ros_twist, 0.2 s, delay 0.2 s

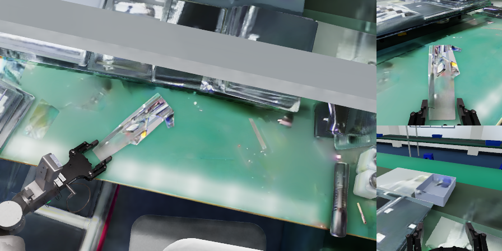R 471 -339 290, 94 26 -22, 26 -96 0, 70. L 326 277 12, 68 -67 -30, -70 -71 -1, 48. Camera 101 33 1089, 28 2 -96, 8 -100 0

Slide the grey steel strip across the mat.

right_twist: {linear: {x: 0.000, y: 0.000, z: 0.000}, angular: {x: 0.00, y: 0.00, z: 0.00}}
right_gripper: {position: 0.070}
left_twist: {linear: {x: -0.111, y: 0.013, z: 0.001}, angular: {x: 0.00, y: 0.00, z: 0.00}}
left_gripper: {position: 0.004}
